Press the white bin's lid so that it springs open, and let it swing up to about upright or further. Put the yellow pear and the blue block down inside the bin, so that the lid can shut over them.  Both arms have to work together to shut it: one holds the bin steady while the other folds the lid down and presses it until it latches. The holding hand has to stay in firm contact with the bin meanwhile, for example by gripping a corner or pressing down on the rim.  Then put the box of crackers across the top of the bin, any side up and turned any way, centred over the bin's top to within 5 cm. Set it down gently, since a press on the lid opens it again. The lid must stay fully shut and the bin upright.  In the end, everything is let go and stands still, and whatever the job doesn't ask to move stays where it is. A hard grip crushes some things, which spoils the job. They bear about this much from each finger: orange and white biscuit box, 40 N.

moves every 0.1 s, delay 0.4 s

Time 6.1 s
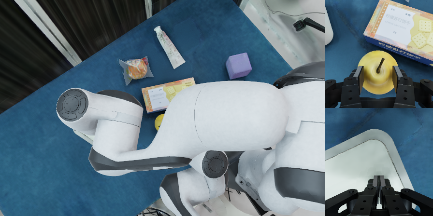C579 R454727278501600500554499416001e556607260 L504748284468585542581502558037e545639164

R519440520 L496446491501497502490
R526463530 L494469491501497503490
R530483537498498501499 L492490492500496503490
R532495539497498500499 L490499493500496503490
R534499538497498500499 L491500494499497503490
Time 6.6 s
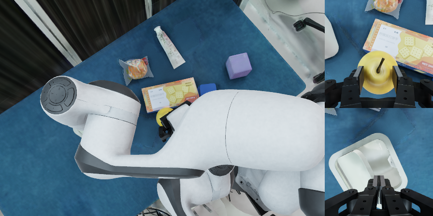C579 R455704280501600501552501415001e564603253 L505726286471586542583501556037e541638151

R534499536497497501499 L492500494499497502490
R534497535498497501499 L495500495e501505496
R534496534498497502499 L497500497e501505496
R533495534499498502499 L499499498
R533496534499498502499
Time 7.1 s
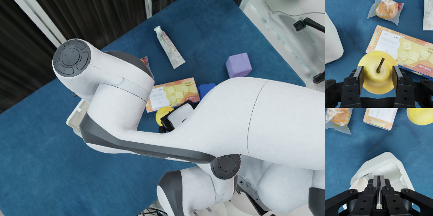C579 R463699295501600501552501414001e569602251 L505721285468585542582502557037e540641146

R533496534499498503499
R532496535499497503499
R532496536499497503499
R531496536499497503499
R530497536499497503499
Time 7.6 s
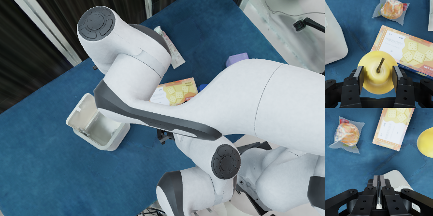C579 R473700311503600501552499414001e571602252 L503721284467585541581503559037e540642145

R529497537500497503499
R528498537500497503499
R525499536500497503499
R518499527500497503499 Le503505499
R514499524500497502499 Le503506499
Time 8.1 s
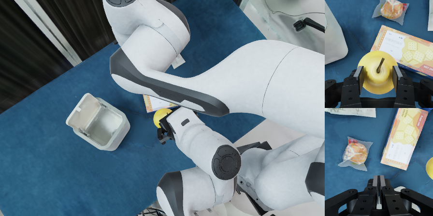C579 R484700326502600500552499414001e572602254 L504720284467585541581503559037e540642145

R510498522500497502499
R509497521501497502499
R508496521501497502499
R506496519501497502499
R505496517501496502499
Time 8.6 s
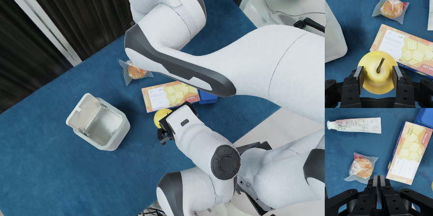C579 R494701337502600499551498414001e573602256 L504721284468585541581502559037e540643145

R503496515501496502499
R503496514501497503499
R503496514500497503499
R504495514500497502499
R502495511500497502499
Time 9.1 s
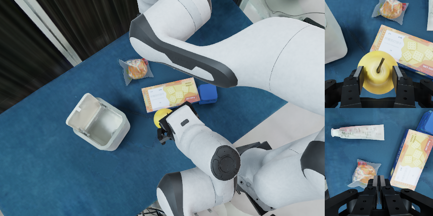C579 R497701342502600499551498414001e573602258 L504720284467585541581503558037e540644144

R500495508500497502499 Le503505500
R499495506500497502499 Le503504500
R499495505500497502499
R499495504500497502499
R499495504500497502499
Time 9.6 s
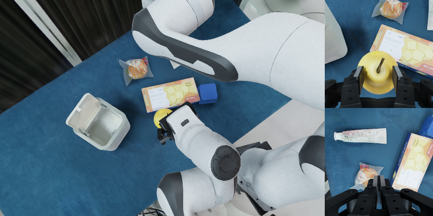C579 R499701345502600499551499414001e573602259 L504721284467585541581503558037e541644144

R499497502
R499498500
R499500498
R499500498
R499500498
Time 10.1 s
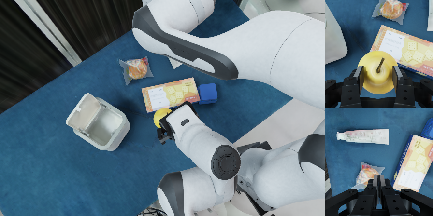C579 R499700347501600500553499415001e573602260 L504721284467585541581503558037e541645145

hold
hold
hold
hold
L497494500499508501490
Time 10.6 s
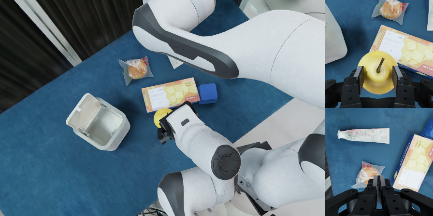C579 R498700347500600499554499416001e573602260 L504721284467585541581503558037e541645145

L494489500498516502490
L487480500496528503490
L482474498495536503490
L479474496494542503490
L479479493493544502490
L478486493491545502490
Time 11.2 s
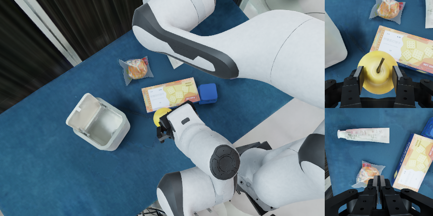C579 R498700347500600499554499416001e573602260 L503719285468585542586506551037e540643144

L477490493491546503490
L474492494491546505490e448449514
L473493495491546505490e452455517
L474496495490546506490
L475498495490546506490
